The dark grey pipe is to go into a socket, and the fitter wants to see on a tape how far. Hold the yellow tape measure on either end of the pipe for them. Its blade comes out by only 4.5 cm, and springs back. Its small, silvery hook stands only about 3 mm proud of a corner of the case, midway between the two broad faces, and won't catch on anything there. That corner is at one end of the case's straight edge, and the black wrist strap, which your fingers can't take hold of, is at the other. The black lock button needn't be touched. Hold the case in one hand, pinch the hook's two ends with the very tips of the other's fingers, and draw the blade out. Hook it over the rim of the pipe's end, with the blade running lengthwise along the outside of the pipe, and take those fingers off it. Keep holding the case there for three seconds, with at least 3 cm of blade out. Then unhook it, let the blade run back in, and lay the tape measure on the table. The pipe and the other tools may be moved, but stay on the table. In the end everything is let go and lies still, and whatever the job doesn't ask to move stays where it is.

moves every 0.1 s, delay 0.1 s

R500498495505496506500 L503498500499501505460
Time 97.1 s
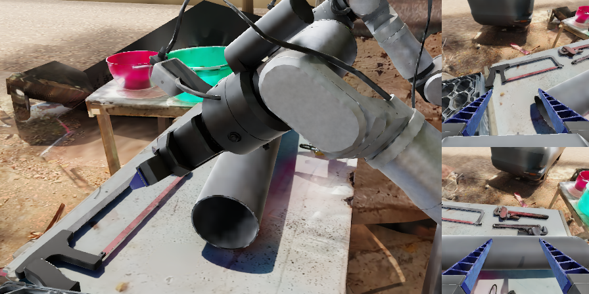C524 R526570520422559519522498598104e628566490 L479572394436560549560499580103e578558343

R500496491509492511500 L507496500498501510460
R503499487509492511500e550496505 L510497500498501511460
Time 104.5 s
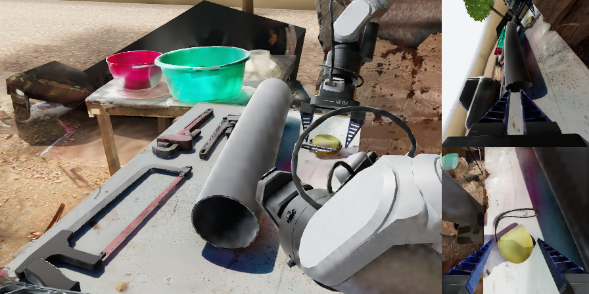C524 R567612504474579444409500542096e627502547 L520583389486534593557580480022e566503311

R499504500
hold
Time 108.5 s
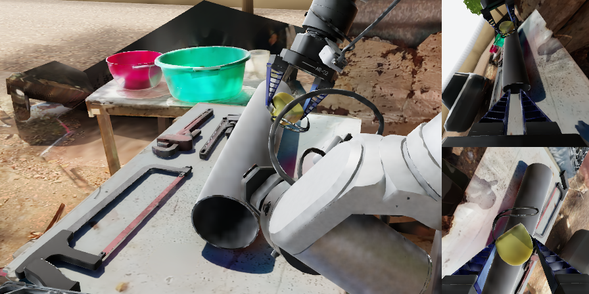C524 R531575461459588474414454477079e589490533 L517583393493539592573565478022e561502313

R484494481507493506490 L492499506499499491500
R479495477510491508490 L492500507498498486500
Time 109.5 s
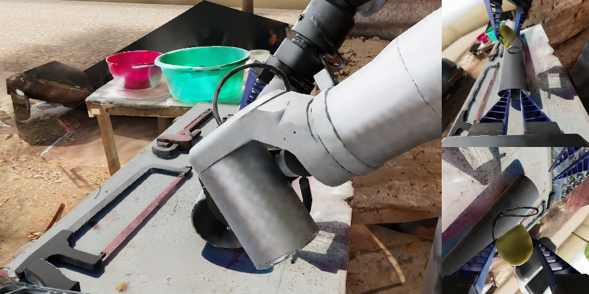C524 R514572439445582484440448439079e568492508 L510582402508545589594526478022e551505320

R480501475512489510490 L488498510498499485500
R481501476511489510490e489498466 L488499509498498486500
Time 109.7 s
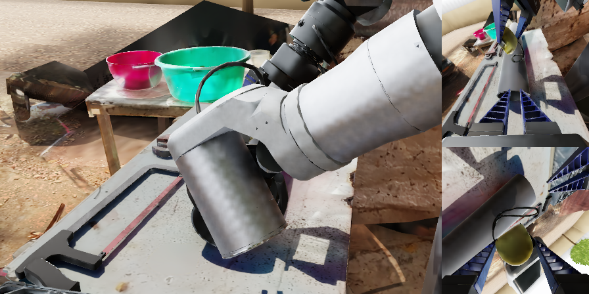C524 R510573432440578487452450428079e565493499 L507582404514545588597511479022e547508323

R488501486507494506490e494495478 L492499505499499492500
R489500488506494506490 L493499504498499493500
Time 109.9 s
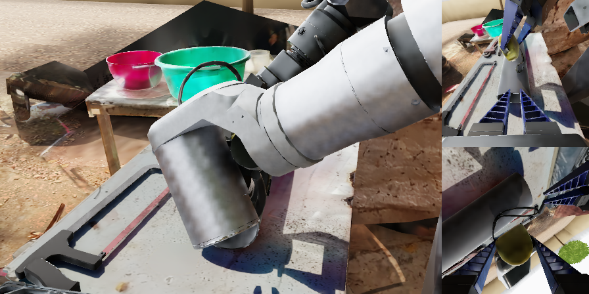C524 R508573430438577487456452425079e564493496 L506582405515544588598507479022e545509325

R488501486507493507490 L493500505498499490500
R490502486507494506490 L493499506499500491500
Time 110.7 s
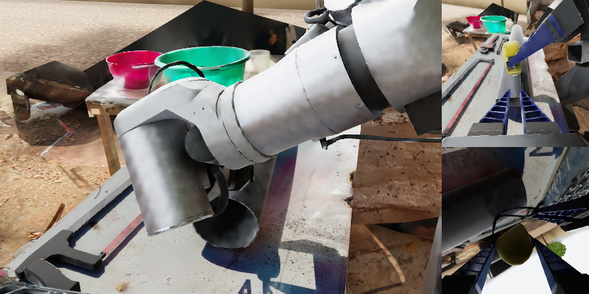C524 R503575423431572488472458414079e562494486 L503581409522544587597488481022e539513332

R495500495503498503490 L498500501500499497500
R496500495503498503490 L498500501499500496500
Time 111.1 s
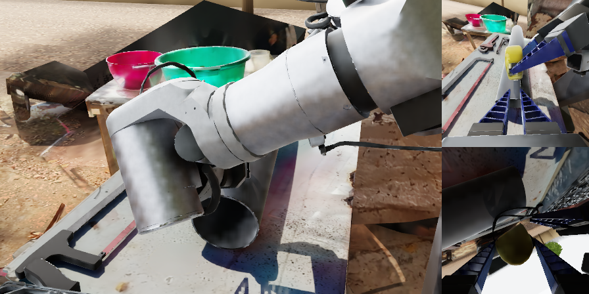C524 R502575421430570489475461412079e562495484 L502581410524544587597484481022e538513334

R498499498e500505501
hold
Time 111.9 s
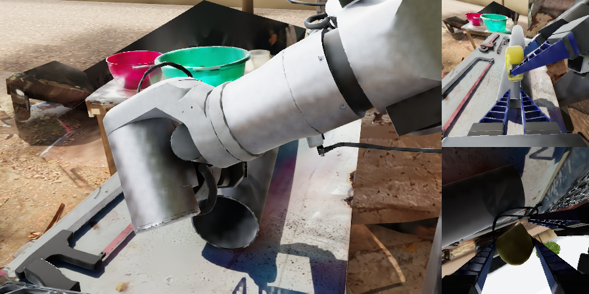C524 R501575420429570488476461411079e562496484 L502581410524544587597483482022e538514334

L502502505
L502502506
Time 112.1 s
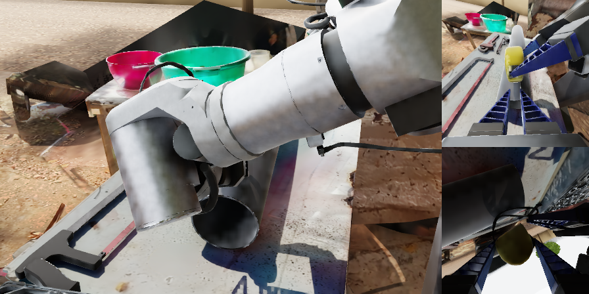C524 R501575420429570488476461411079e562496484 L502582411524544587597483482022e538514334

L503501506
L502501505
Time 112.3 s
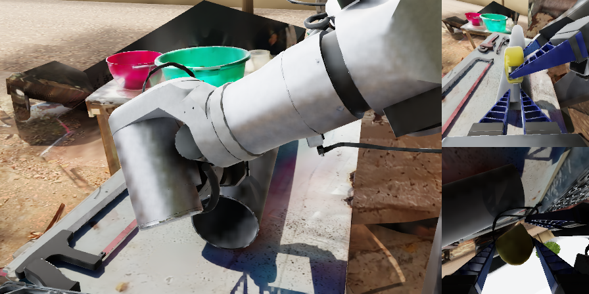C524 R501575420429570488476461411079e562496484 L503582412524544587597483482022e538514334

L502502505
L502502505
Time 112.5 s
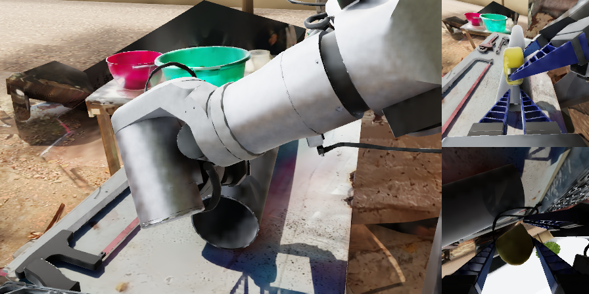C524 R501575420429570488476461411079e562496484 L503582413524544587597483482022e538514334

L502502505
L502502505
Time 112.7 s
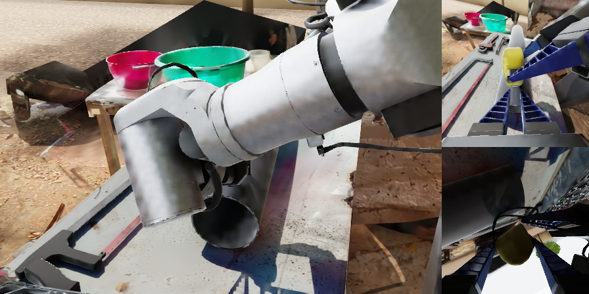C524 R501575420429570488476461411079e562496484 L503583414524544587597483482022e538514334

L502502505
L501500504
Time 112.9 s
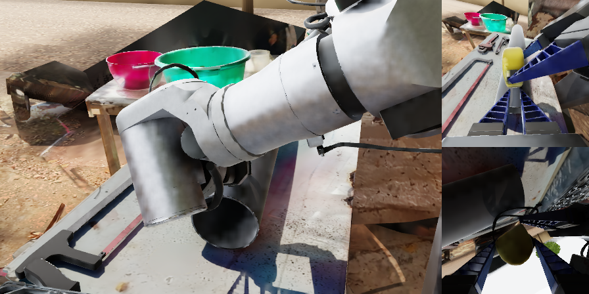C524 R501575420429570488476461411079e562496484 L504583415524544587597483482022e538514335

L500499502
L500498502
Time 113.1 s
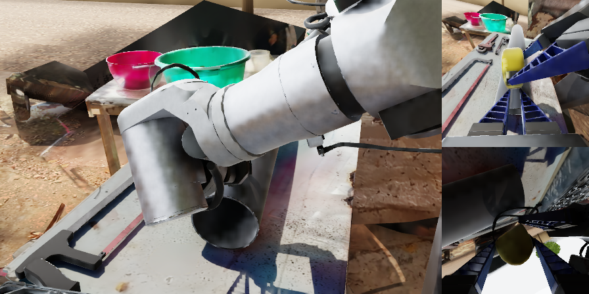C524 R501575420429570488476461411079e562496484 L504583415524544587597483482022e538514335

L500498501
L500498501
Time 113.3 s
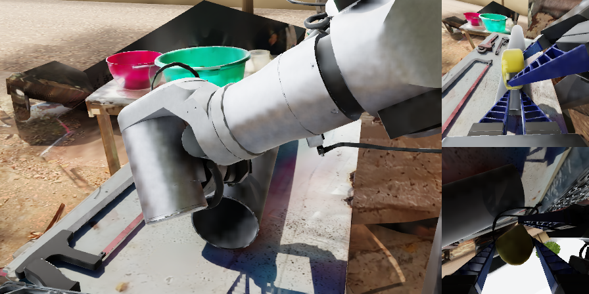C524 R501575420429570488476461411079e562496484 L504583416524544587597483482022e537514335

hold
L499498501
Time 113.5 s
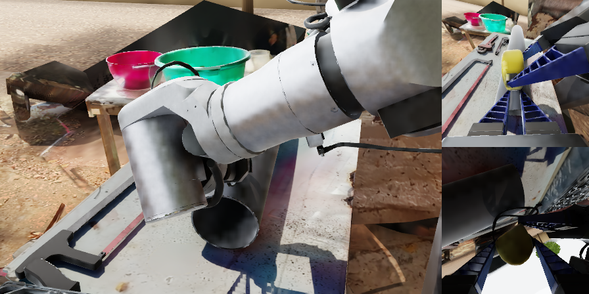C524 R501575420429570488476461411079e562496484 L504582416524544587597483482022e537514335

L499498501
L499498501
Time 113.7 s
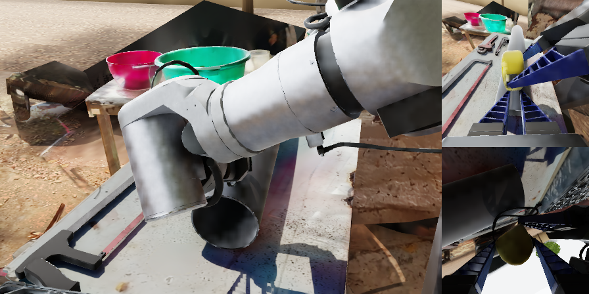C524 R501575420429570489476461411079e562496484 L504582416524544587597483482022e537514335

L500497501
L500497501
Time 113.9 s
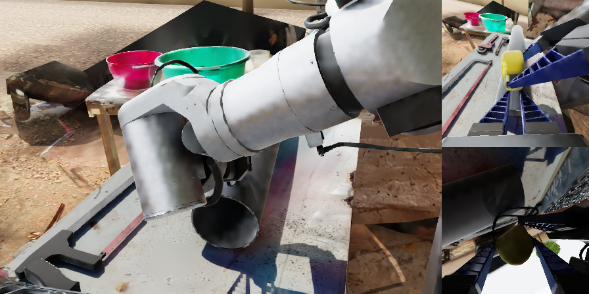C524 R501575420429570488476461411079e562496484 L504582416524544586597483482022e537514335

L500500500
hold
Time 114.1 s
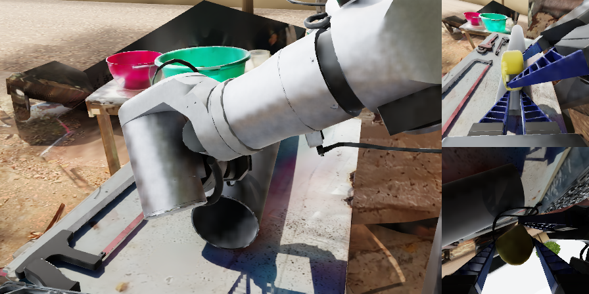C524 R501575420429570488476461411079e561496484 L504582416524544586597483482022e537514335

hold
hold
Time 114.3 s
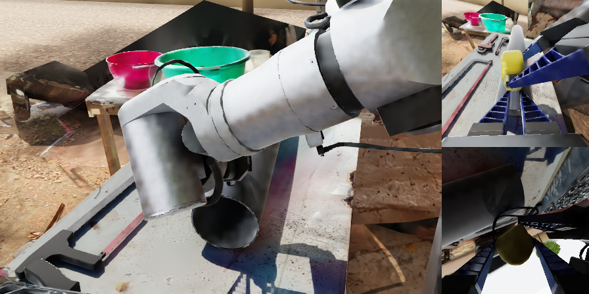C524 R501575420429570488476461411079e561496484 L504582416524544586597483481022e537514335

L500499500500500500477
L500499500500500500477
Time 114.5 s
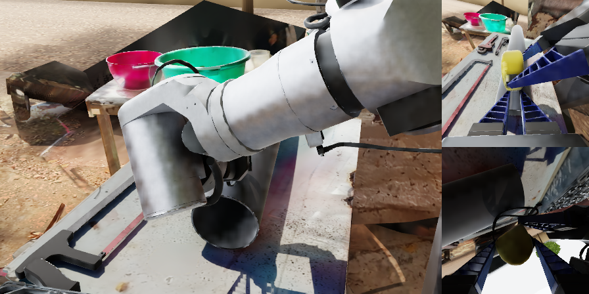C524 R501575420429570488476461411079e561496484 L504582416524544586597483482010e537514335

L500499500500500500490
L500499500500500500490
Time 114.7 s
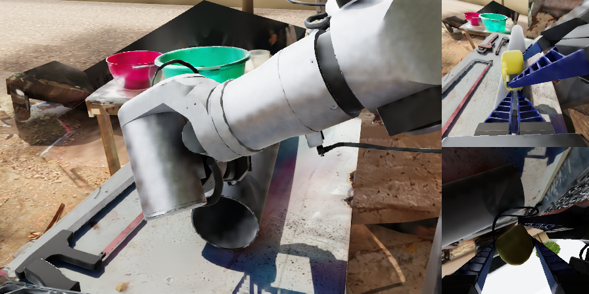C524 R501575420429570488476461411079e561496484 L504582416524544586597483482010e537514335

L500499500500500500490
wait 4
R500500501501500500490 L500500498
R500501501 L499501496
R499502501502500500490 L498503491502501499490
R498503502503501500490 L496505488
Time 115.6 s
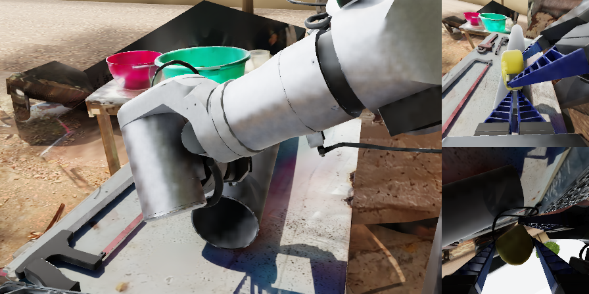C524 R501575420429570488476461411079e561496483 L504583414525543587597483480010e537515335

R498505503503502500490 L495509485502500500490
R498506504503502500490 L494511483502500500490
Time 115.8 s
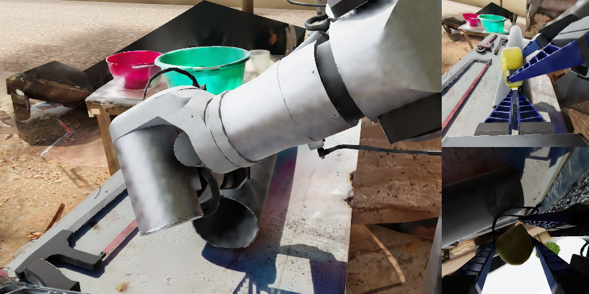C524 R501576419429570490476463410079e561496482 L503584412526541587596483479010e537517336

R498508504503502499490 L495513484502500499490
R498508503503501500490 L495512487
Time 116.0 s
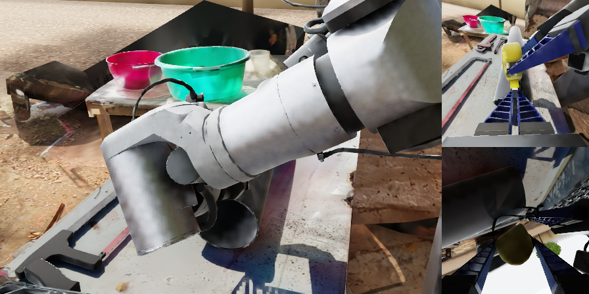C524 R501577420430571492475464410079e561497480 L503586409527540588596483478010e537520338

R498507503 L496511490
R499504503 L497507493
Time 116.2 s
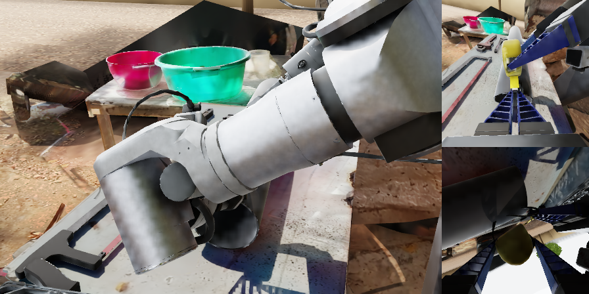C524 R500578420429570493475465410079e561497479 L502588407527539588596483478010e536522340

R500506503 L498508495
R500507502e500511502 L498509496
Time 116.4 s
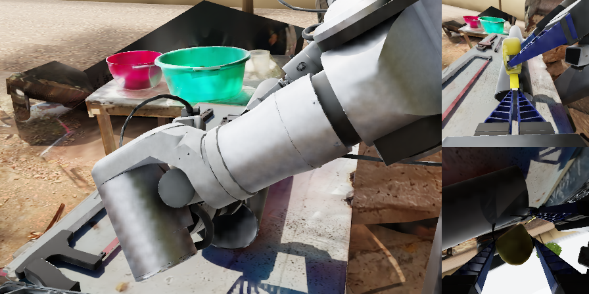C524 R500580420429570493475466410079e561499480 L502589407527539588596483478010e536523341

R500507502e500512502 L499509497
R500506502 L499507498
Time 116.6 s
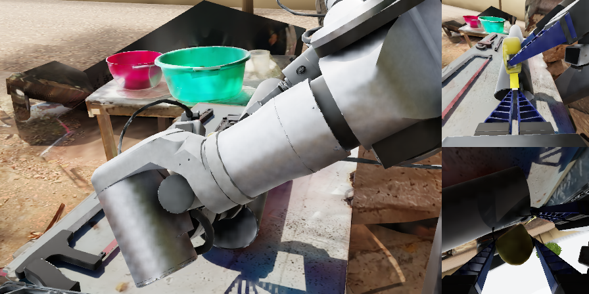C524 R500581420429570493475466410079e561500480 L502591407527539588596483478010e536524342

R500506502 L498507498
R500505501 L499506498
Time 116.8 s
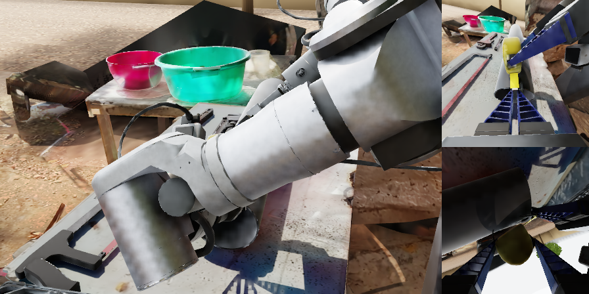C524 R500582420429571493474466410079e561501480 L502592407527539588596483478010e536525343

R500504501 L498505498
R500504501 L498505498
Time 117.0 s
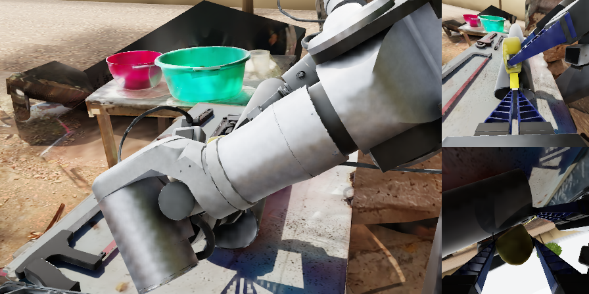C524 R500583420429570493474466410079e561502480 L502592407527539588596482478010e536526344

R500503501 L499504498
L499502497
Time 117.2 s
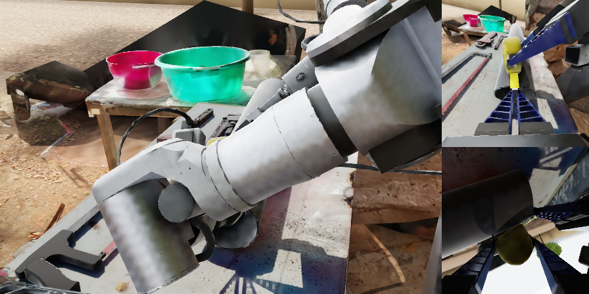C524 R500583420429570493474466410079e561502480 L502593407527539588596482478010e536526344

L498502498
L498502498
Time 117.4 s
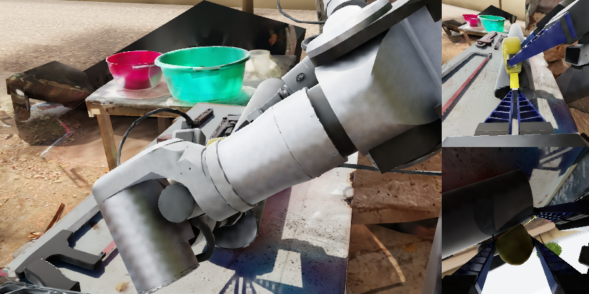C524 R500583420429570493474466410079e561502480 L502593407527539588596482478010e536526344

L499501498
L499501498
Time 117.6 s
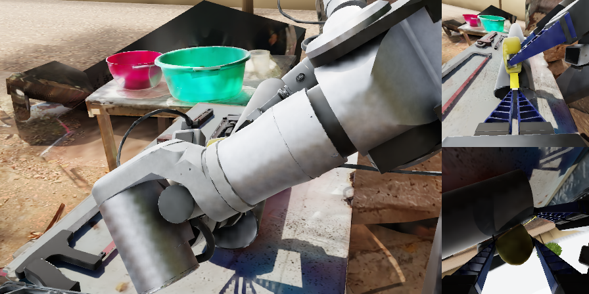C524 R500583420429570493474466410079e561502480 L502593407527539588596483478010e536526344

L499501498
hold
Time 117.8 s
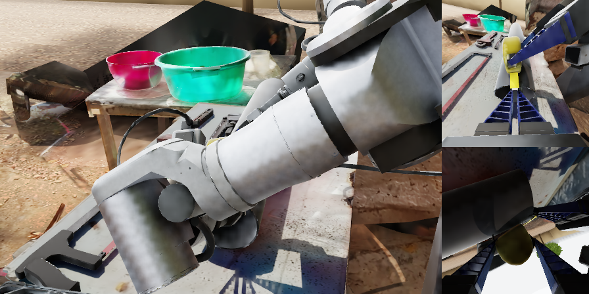C524 R500583420429570493474466410079e561502480 L502593406527539588596483479010e536526344

hold
hold
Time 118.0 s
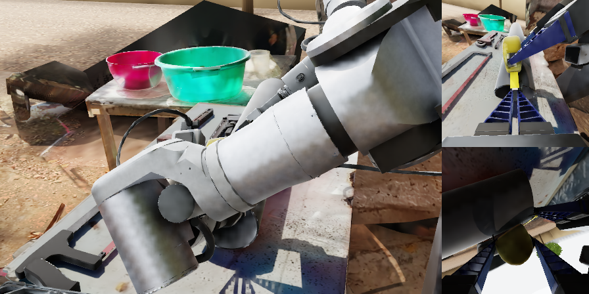C524 R500583420429570493474466410079e561502480 L502593406527540588596483479010e536526344

hold
R501500502 L500501502
R501501504 L500501504
R501500504 L501500504
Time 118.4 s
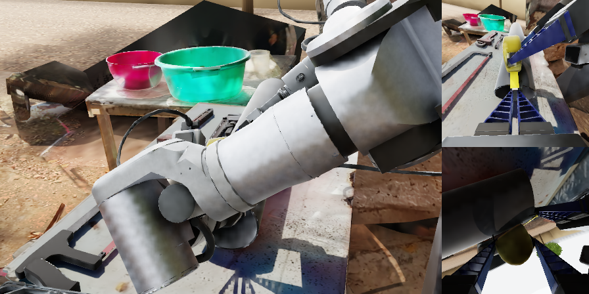C524 R501583421429570494474466410079e561502480 L502593407527540588596483479010e536526344

R501500503 L501499503
L500499502501500500514
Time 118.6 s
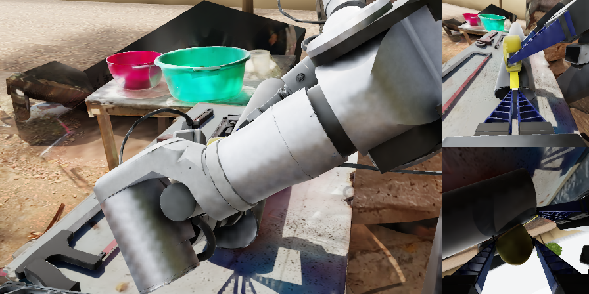C524 R501583422429571494474466410079e561502481 L502593407527540588596483479010e536526344

L500499501501500500512
L500500501501500500509
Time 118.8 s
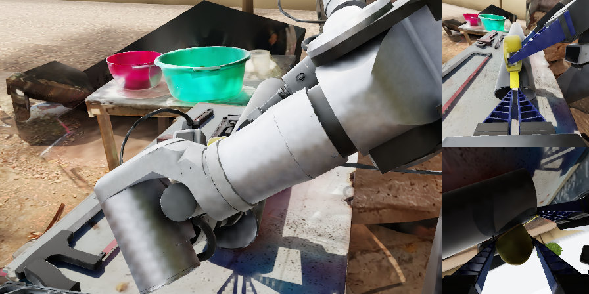C524 R501583422429570494474466410079e561502481 L501593407526540588596483479021e536526344

L501499502
L502499502
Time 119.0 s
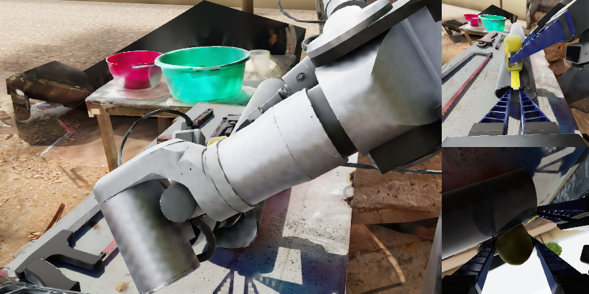C524 R501583422429570494474466410079e561502481 L501593407526539588596483479021e536526344

L502499502
L499498495
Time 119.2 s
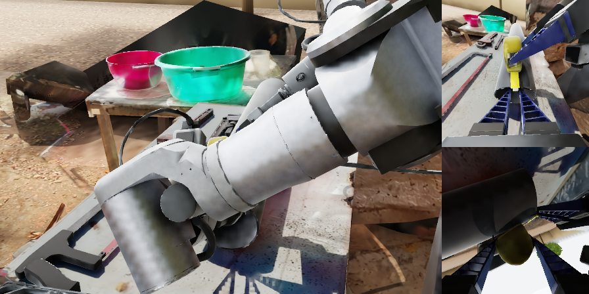C524 R501583422429570494474466410079e561502481 L502593408526539588596483479021e536526344

L497496490
Re501506503 L494490485
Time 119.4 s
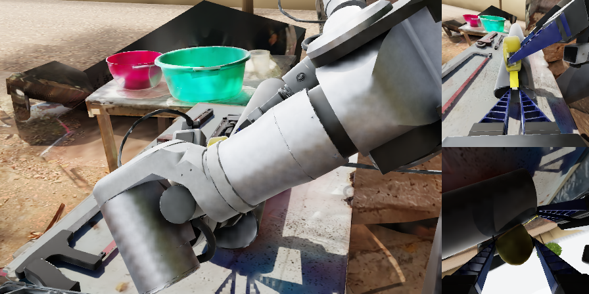C524 R501583422429570493474466410079e562503481 L501592405527539588596483479021e536526344

Re501507503 L494486484
L494487484
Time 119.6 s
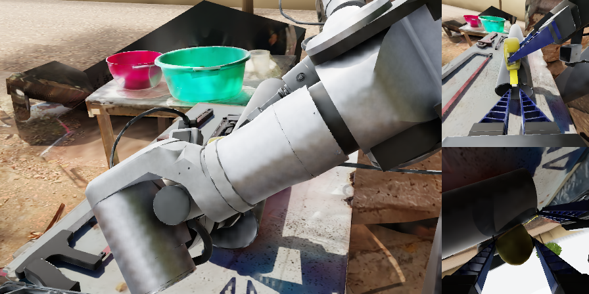C524 R501583422429570493474466410079e562503482 L500590402527539588596483479021e536525344

L497493492
L497493495
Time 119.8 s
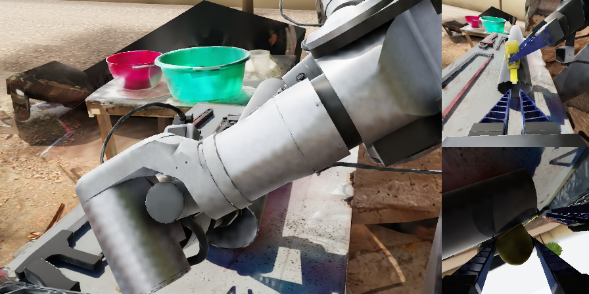C524 R501583422429570493474466410079e562503482 L500588400526539588596483479021e536524343

L498490496
L498490495
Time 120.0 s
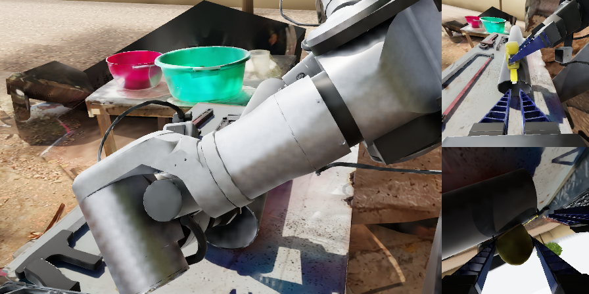C524 R501583422429570493474466410079e562503482 L499586399526539588596483479021e536523342

L499493497
L499494498
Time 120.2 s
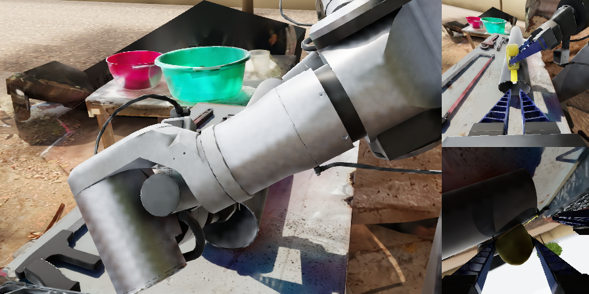C524 R501583422429570493474466410079e562503482 L499585398526539588596483479021e536522341

L499494498
L499494498
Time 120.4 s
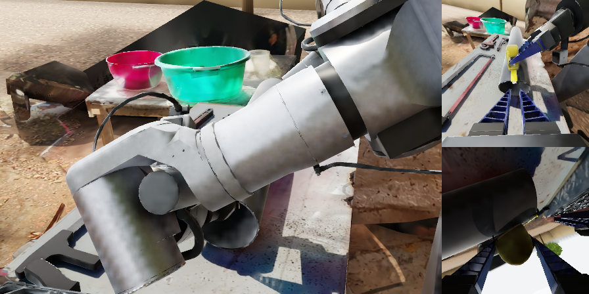C524 R501583422429570493474466410079e562503482 L499584397526539588596483479021e536522341

L500495498
L500495498
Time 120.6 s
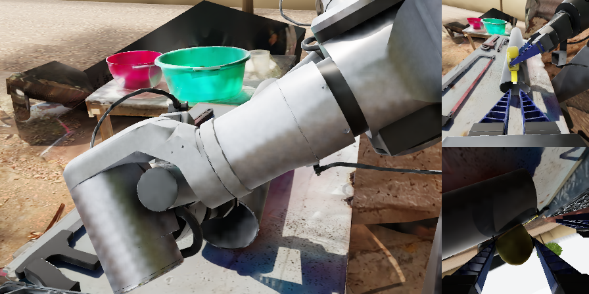C524 R501583422429570493474466410079e562503482 L498583397526539588596483479021e536520340

L501497499
hold
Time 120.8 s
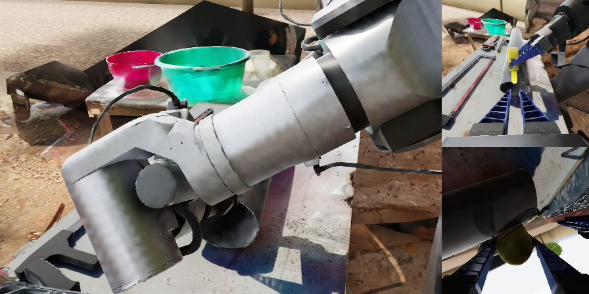C524 R501583422429570493474466410079e562503482 L498582396526539588596483479021e536520340

hold
hold
